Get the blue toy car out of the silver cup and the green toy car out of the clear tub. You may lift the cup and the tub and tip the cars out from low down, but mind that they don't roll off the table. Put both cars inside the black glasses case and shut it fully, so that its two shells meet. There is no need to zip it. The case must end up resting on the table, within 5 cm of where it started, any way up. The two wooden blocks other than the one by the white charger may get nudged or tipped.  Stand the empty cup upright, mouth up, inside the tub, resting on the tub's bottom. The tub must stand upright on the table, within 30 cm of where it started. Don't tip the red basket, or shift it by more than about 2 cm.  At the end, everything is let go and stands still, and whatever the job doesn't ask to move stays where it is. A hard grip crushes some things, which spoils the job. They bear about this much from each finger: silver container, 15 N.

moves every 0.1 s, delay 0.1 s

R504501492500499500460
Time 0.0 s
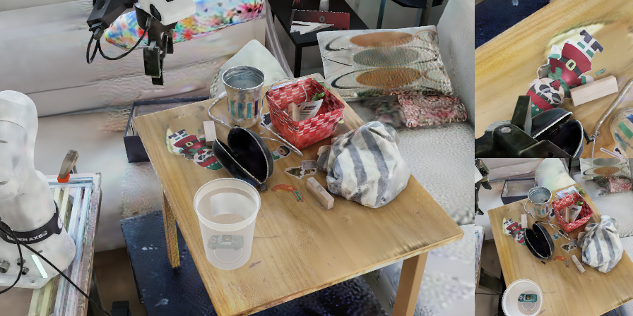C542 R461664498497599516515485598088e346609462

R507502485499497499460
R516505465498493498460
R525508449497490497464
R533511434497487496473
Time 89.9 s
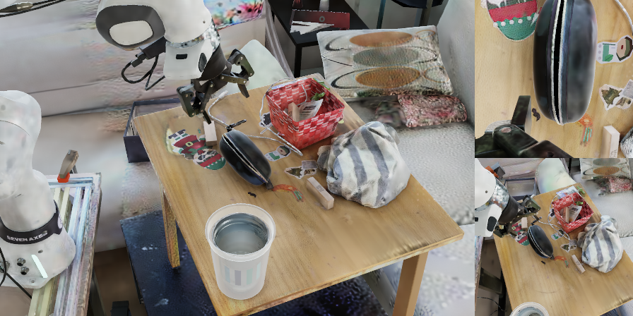C542 R493679484528595516582468548088e355605465

hold
hold
hold
hold
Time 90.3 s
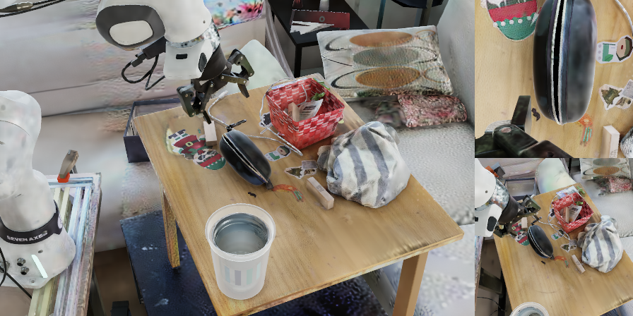C542 R493679484528595516582468548088e355605465

hold
hold
hold
hold
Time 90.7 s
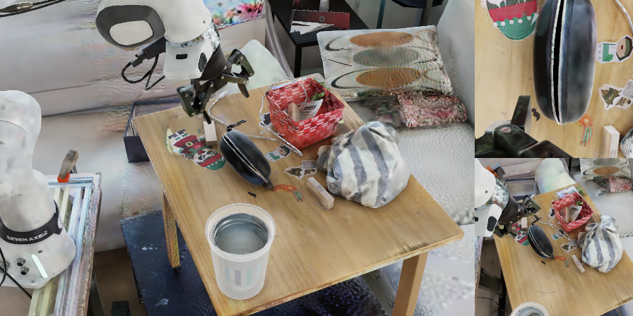C542 R493679484528595516582468548088e355605465

hold
hold
hold
hold
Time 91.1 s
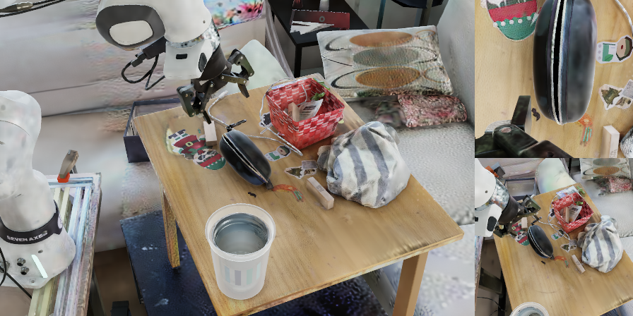C542 R493679484528595516582468548088e355605465

done
